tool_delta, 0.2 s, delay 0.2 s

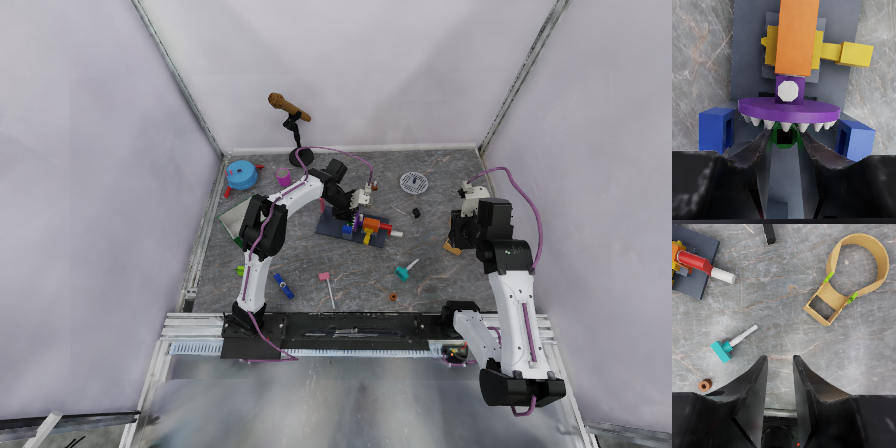R 300 734 381, -5 70 71, 100 0 7, 23. L 14 902 543, 63 77 -10, -17 1 -99, 20. Camera 971, -4 87 50, 100 5 0

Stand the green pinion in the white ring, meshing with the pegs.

R500500500500500500500 L497501503499500500480
